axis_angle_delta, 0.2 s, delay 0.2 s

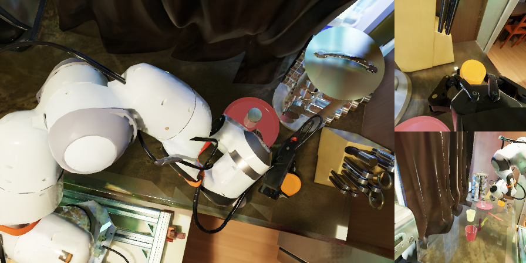R 242 -579 47, -24 -75 -62, -96 30 1, 64. Camera 146 -314 1024, 20 4 -98, 22 -98 0

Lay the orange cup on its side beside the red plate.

position: 0.0 -0.1 -0.3; rotation: 0.13 -0.95 -0.27 0.6; gripper: 2.4
